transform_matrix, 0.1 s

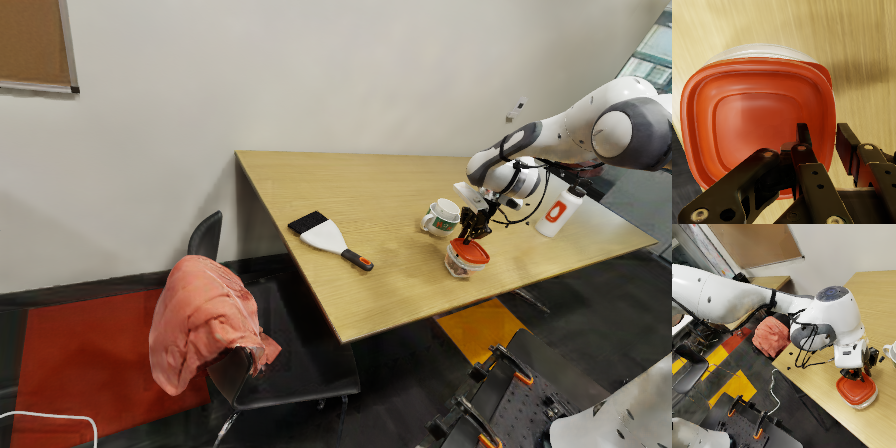R 462 -439 102, -3 1 -100, 85 -53 -3, 25. Camera 287 632 671, 43 -70 -57, -69 -66 28
matrix: 0.528 0.849 -0.029 0.462 0.849 -0.528 0.011 -0.439 -0.006 -0.030 -1.000 0.102; gripper: 0.025

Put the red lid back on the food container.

matrix: 0.542 0.840 -0.005 0.463 0.840 -0.542 0.004 -0.436 0.001 -0.007 -1.000 0.104; gripper: 0.000
